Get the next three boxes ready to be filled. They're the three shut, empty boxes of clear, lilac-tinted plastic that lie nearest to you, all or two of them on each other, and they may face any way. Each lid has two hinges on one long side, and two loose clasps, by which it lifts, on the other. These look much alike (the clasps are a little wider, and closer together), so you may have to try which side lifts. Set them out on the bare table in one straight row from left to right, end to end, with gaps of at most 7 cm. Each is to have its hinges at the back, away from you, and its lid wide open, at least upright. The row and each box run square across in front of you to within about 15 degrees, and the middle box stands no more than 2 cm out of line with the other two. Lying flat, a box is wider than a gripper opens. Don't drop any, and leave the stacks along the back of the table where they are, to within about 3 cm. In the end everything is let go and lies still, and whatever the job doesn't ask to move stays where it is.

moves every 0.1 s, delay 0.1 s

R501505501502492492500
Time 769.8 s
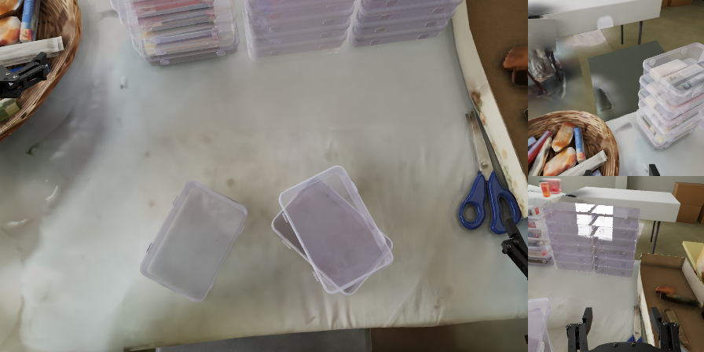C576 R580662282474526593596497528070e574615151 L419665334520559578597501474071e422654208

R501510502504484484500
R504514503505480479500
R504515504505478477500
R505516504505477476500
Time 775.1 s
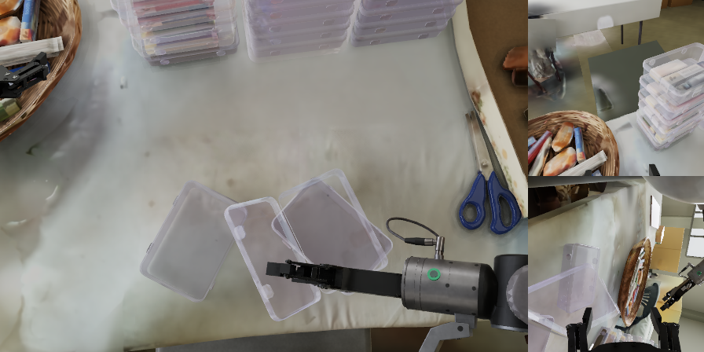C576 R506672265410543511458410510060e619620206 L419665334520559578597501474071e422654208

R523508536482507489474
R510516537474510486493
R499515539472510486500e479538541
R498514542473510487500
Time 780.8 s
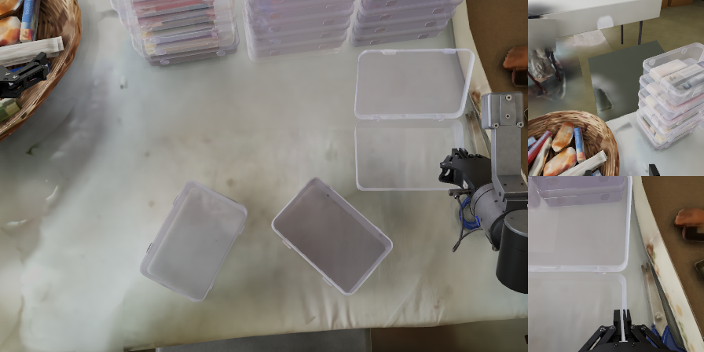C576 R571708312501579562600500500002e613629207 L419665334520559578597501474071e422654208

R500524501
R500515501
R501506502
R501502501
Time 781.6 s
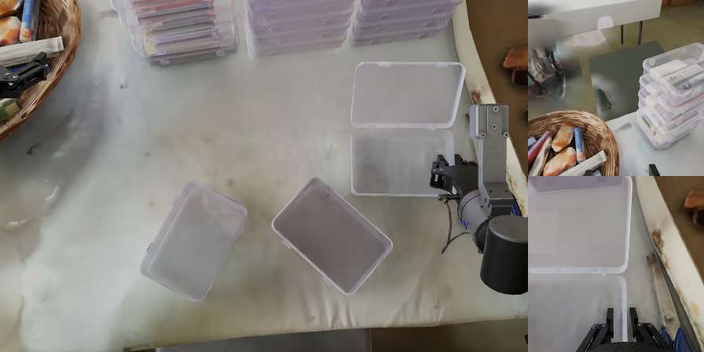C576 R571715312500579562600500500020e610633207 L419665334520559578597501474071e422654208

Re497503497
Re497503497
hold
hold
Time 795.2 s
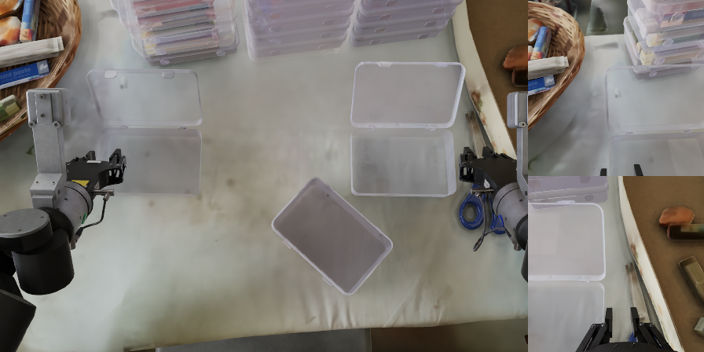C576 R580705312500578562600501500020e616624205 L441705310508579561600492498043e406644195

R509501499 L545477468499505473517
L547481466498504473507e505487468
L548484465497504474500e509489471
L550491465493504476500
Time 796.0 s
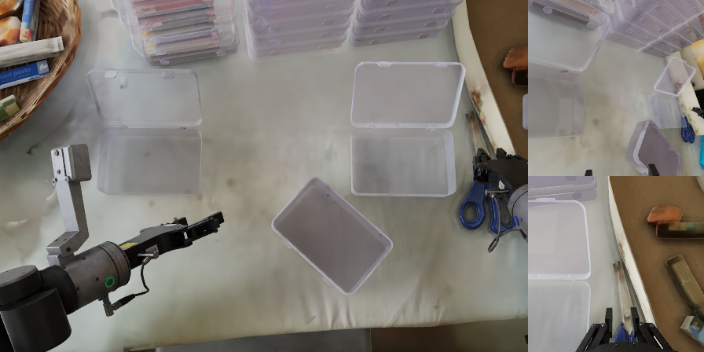C576 R584705312500579562600500500020e618621205 L483697280566565539570429499069e412640181

L551517469480506488500e526520511
L542513476484504490500
L532511481488504493500
L518505491494502496500e500505509
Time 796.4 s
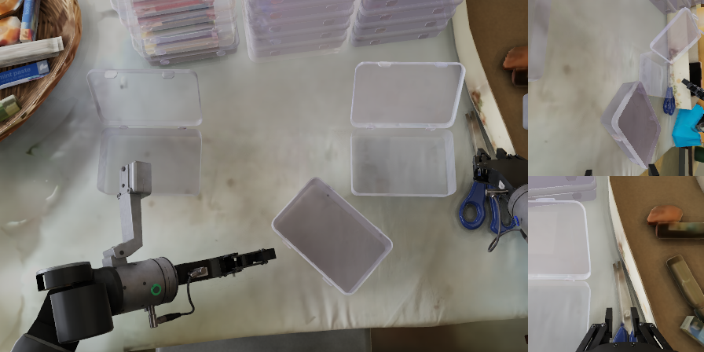C576 R584705312500579562600500500020e618621205 L500703269576562518561422512069e419646184

L506502498e493500506
L498502500
hold
hold
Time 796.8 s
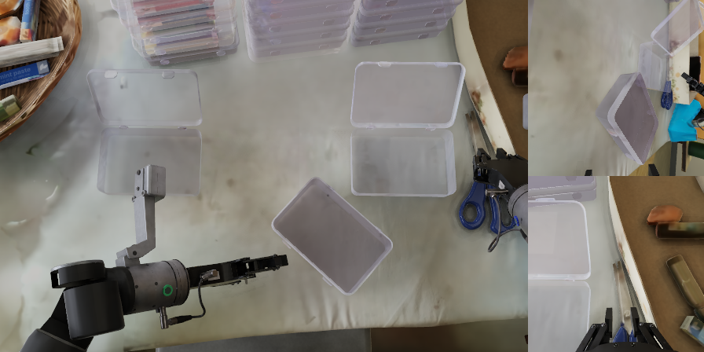C576 R584705312500579562600500500020e618621205 L502703269577562517560421513069e420647186

hold
L509504507
L519509513
L525510516
L525510517e509512524
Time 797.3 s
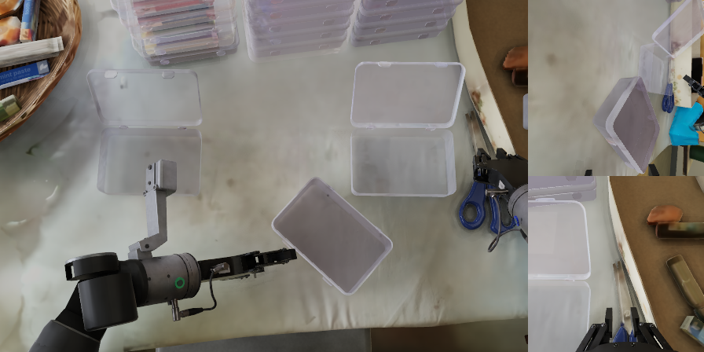C576 R584705312500579562600500500020e618621205 L507706272577562517560421513069e423650190

L520507515e504509522
L514505511
L510503509
L509501509
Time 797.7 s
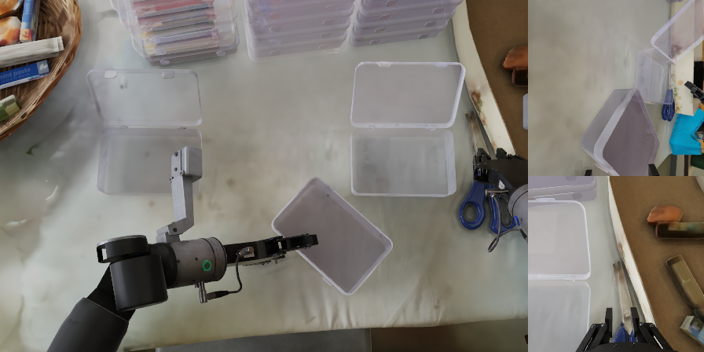C576 R584705312500579562600500500020e618621205 L514708277577561517560421513069e425653196

L505494506
L503488503500500498500e495500504
L502482503501500496500e490498502
L500481503502500495500
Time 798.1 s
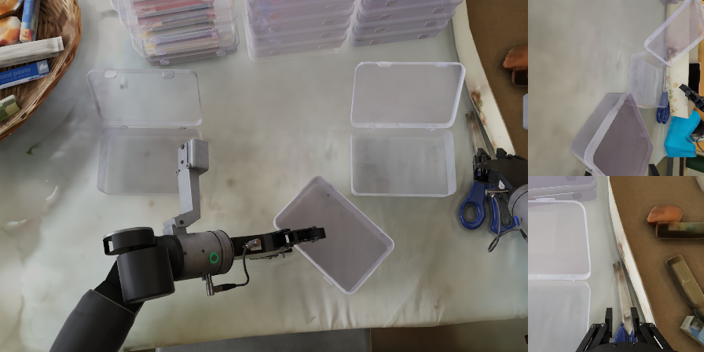C576 R584705312500579562600500500020e618621205 L515705279578560517558420514070e426653198

L502473505503500490500
L502468507503500486500
L506466513503499489500
L511466518502499492500
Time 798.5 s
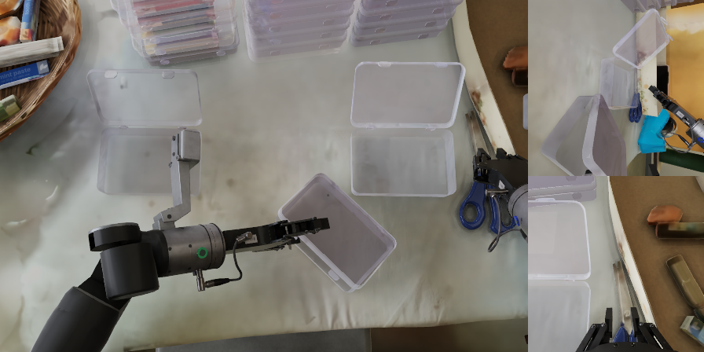C576 R584705312500579562600500500020e618621205 L517693282587546519545411511070e424653200

L520466525502500495500e508508525
L523470529e512509534
L528478532
L531484534
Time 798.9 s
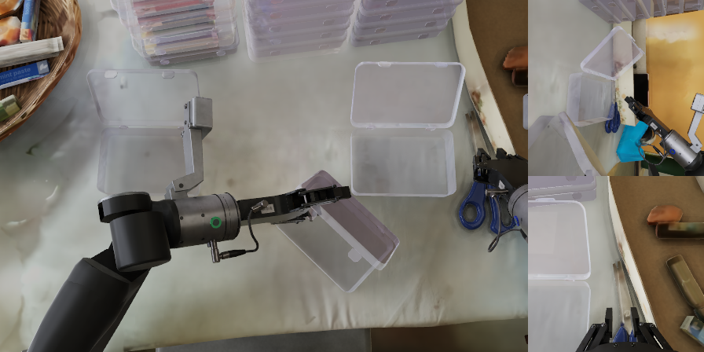C576 R584705312500579562600500500020e618621205 L526682292588542520541409510070e429656209

L530494533
L529501532
L523507525
L518507520e506498527
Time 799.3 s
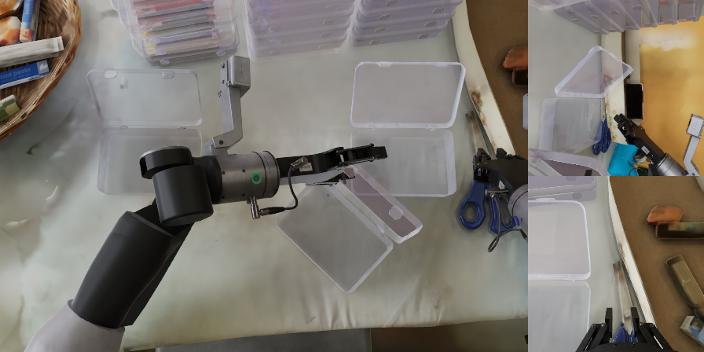C576 R584705312500579562600500500020e618621205 L537682304589542520541409509070e436658220

L505504506e494498513
L494500495
L480499481503503505464
L470499473506505510464
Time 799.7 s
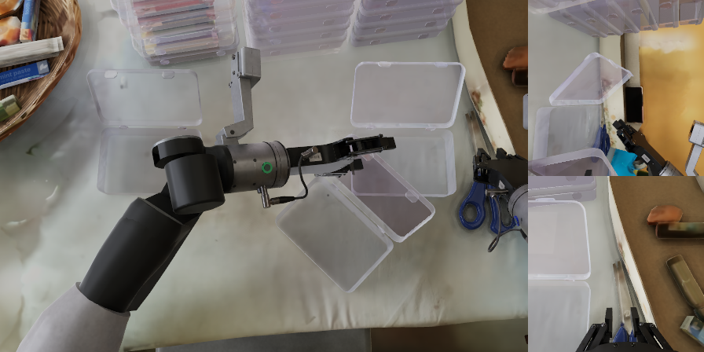C576 R584705312500579562600500500020e618621205 L536682304588543520542410508064e435657224

L470508480513508518475
L475516490519512524493
L479517494520514526500
L479517496520514526500
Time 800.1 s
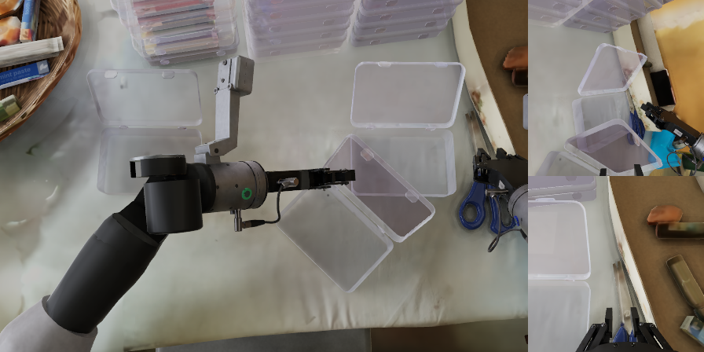C576 R584705312500579562600500500020e618621205 L525687298576562520565425484034e426655222

L480517495520514526500
L480518495520514527500e480489521
L481519495520515526500e480488521
L481520496521515525500
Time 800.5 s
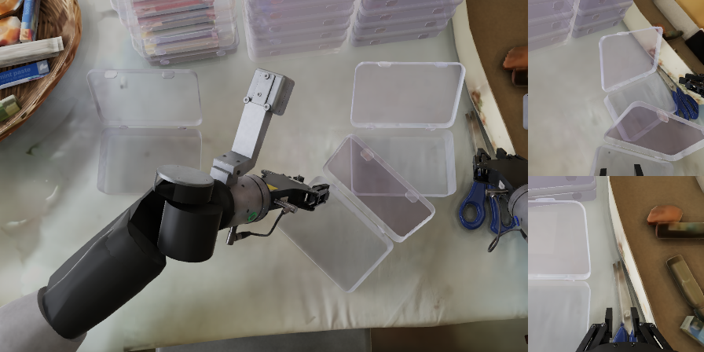C576 R584705312500579562600500500020e618621205 L515696297550581530581469450034e418651229

L489526496522514518500
L497531495522514511500
L498523494512508506500
L498510495502503502500
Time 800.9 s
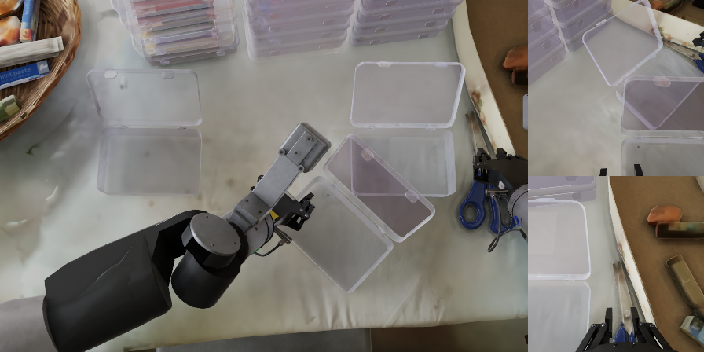C576 R584705312500579562600500500020e618621205 L512706295541579545574500433034e412648233

hold
hold
hold
hold
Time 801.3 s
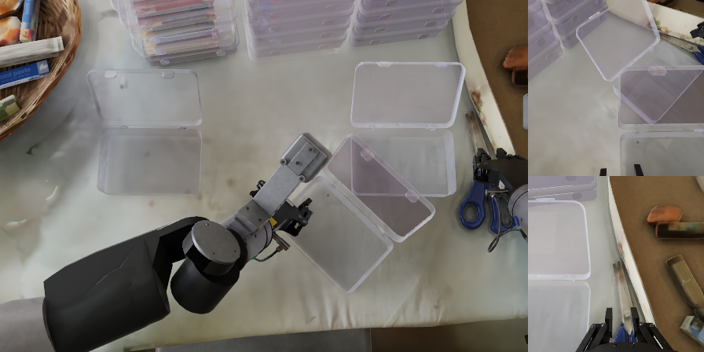C576 R584705312500579562600500500020e618621205 L512706296542579545574500433034e412648234

L504510502500501500500
L508520504500503500500
L506526502
L502525501
L500516499500500501466
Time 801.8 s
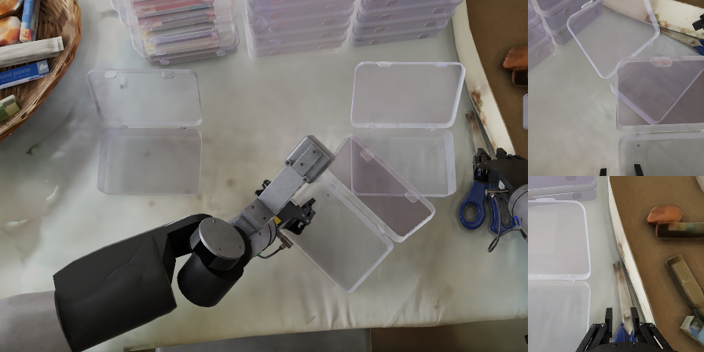C576 R584705312500579562600500500020e618621205 L514714297543579544572499431034e413648235

L500506499500500500466
L501500500500500500478
hold
hold
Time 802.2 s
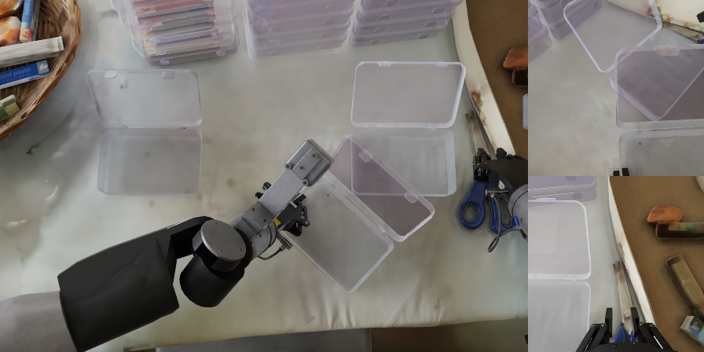C576 R584705312500579562600500500020e618621205 L514716297543579544572500431003e414648235

hold
L500497499
L500494499
L501490500
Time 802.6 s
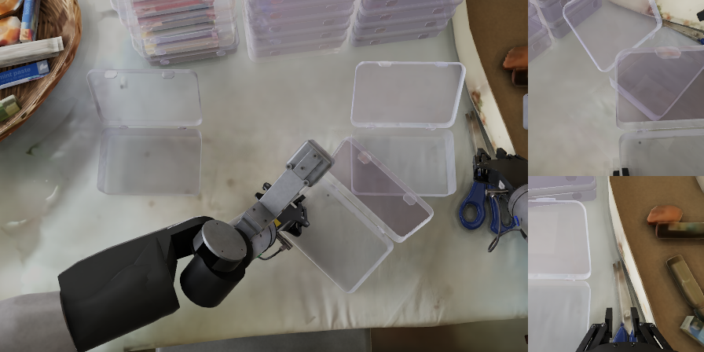C576 R584705312500579562600500500020e618621205 L514715297542579544572500431003e414648235

L501487501
L501490501
L501495501
hold
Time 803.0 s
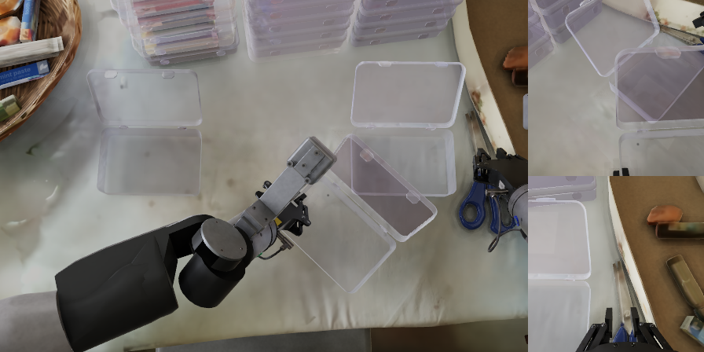C576 R584705312500579562600500500020e618621205 L514712297542579544572500431003e413648235

hold
L496485500500498499498
L492471500500495499498
L475477498501483499498
L460490494501472499498
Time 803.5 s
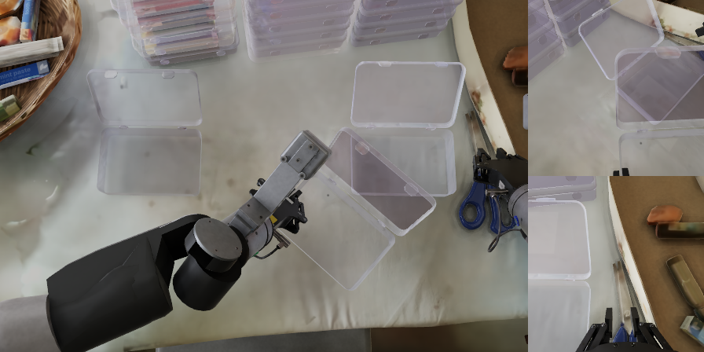C576 R584705312500579562600500500020e618621205 L509704298537578550580501440003e413649230

L456502498498470500498
L461502509498472499498e515511466
L468499526500475499498e522512480
L472502531500478499498
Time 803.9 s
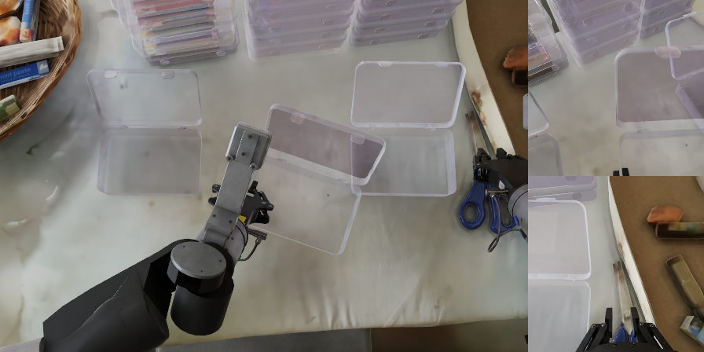C576 R584705312500579562600500500020e618621205 L492705302514579560597501476003e416652220

L478506532500481499498
L481512528500483500498
L490520516500489500498e521507498
L497526505500495500498e515505494
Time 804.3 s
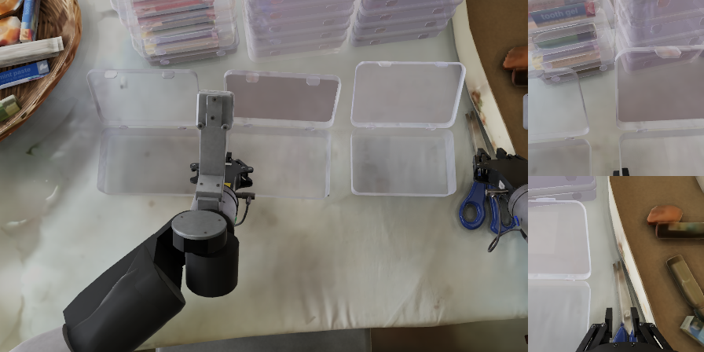C576 R584705312500579562600500500020e618621205 L484709313501578562600501498003e424655219

L501523497
L500516498
L501506500
L501502500
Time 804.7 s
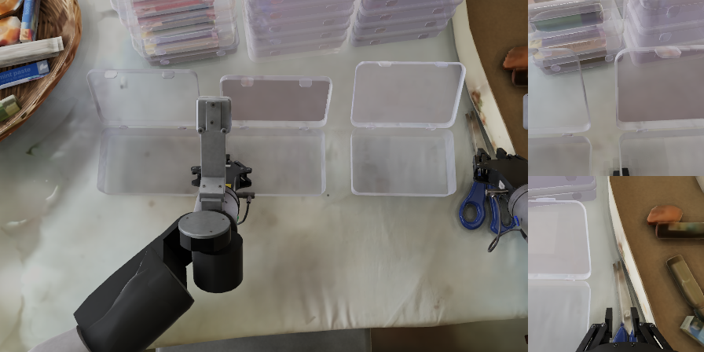C576 R584705312500579562600500500020e618621205 L484716312500579561600500500003e427656217

L501500500500500500520
L501500500500500500520
L501500501500500500516
hold
